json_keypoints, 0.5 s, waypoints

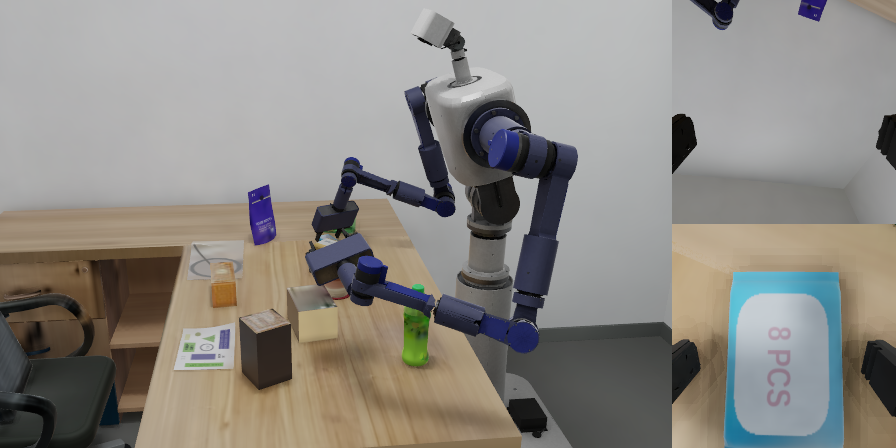R 337 -517 26, 21 -46 -87, -91 -40 0, 74. L 400 142 274, 16 -98 10, 94 12 -31, 81. Camera 562 1773 913, -10 -93 -34, -99 11 0
{"right": {"points": [312.5, -462.4, 130.1, 380.2, -498.0, 26.3, 294.0, -536.2, 26.0]}, "left": {"points": [380.8, 259.7, 261.0, 448.2, 148.2, 257.7, 352.7, 135.7, 289.4]}}

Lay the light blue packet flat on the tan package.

{"right": {"points": [312.9, -464.8, 125.0, 374.5, -502.8, 20.8, 298.9, -536.2, 21.0]}, "left": {"points": [380.9, 259.8, 261.0, 448.3, 148.4, 257.5, 352.6, 135.8, 289.3]}}
